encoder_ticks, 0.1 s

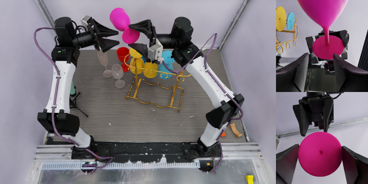R joints 31 101 112 -4 -61 -72, 350 57 497, -3 100 6, 22 -5 97, 75. L joints -2 91 106 -24 62 -84, 364 125 484, 43 -90 -7, 7 -5 100, 45. Camera -170 25 965, 50 2 -87, -1 -100 -2
2398,3194,3320,1998,1359,1230,75,2022,3088,3256,1778,2750,1091,45

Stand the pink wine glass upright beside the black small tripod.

2415,3201,3313,2017,1369,1218,34,2019,3130,3291,1800,2787,1020,45
